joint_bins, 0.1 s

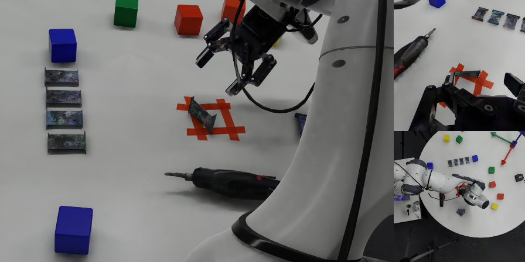R joints -18 51 -4 -77 31 89 32, 582 -89 81, -34 63 -69, 90 44 -4, 84. Camera -121 205 701, 65 -27 -71, -19 -96 20

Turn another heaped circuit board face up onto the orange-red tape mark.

140 115 123 108 120 154 134 255
